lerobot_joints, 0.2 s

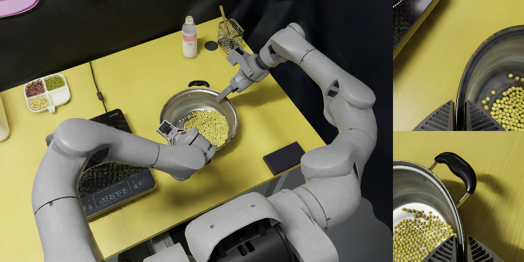R joints -22 -60 -48 -72 51 -62 43, 583 -327 71, 27 45 -85, 38 -86 -34, 9. L joints -20 0 125 -111 -164 -61 58, 478 -88 67, 54 0 -84, 39 -89 25, 12. Camera -92 111 1128, 47 -24 -85, -45 -89 0
{"right_j1.pos": -21.5, "right_j2.pos": -59.9, "right_j3.pos": -48.5, "right_j4.pos": -71.9, "right_j5.pos": 50.8, "right_j6.pos": -62.4, "right_j7.pos": 42.9, "right_grip.pos": 8, "left_j1.pos": -20.0, "left_j2.pos": 0.2, "left_j3.pos": 124.8, "left_j4.pos": -111.3, "left_j5.pos": -164.3, "left_j6.pos": -61.1, "left_j7.pos": 58.0, "left_grip.pos": 10}

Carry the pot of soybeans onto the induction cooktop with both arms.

{"right_j1.pos": -20.6, "right_j2.pos": -61.1, "right_j3.pos": -47.5, "right_j4.pos": -74.3, "right_j5.pos": 51.6, "right_j6.pos": -65.1, "right_j7.pos": 42.8, "right_grip.pos": 0, "left_j1.pos": -22.5, "left_j2.pos": 1.3, "left_j3.pos": 123.4, "left_j4.pos": -113.7, "left_j5.pos": -164.8, "left_j6.pos": -61.0, "left_j7.pos": 59.3, "left_grip.pos": 2}
